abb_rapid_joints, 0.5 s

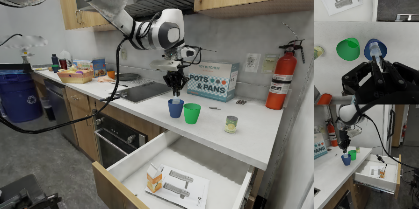R joints -2 35 4 -81 -3 126 2, 764 7 316, 18 0 -98, 0 100 0, 15. Camera 162 -385 537, 71 61 -37, 65 -76 0
MoveAbsJ [-2.4,34.6,3.7,-81.0,-2.7,126.1,1.8], vmax, fine, tool0;
g_MoveTo 14.9;

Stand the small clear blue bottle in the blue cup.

MoveAbsJ [-2.5,34.2,3.7,-81.1,-2.4,125.3,1.6], vmax, fine, tool0;
g_MoveTo 59.8;
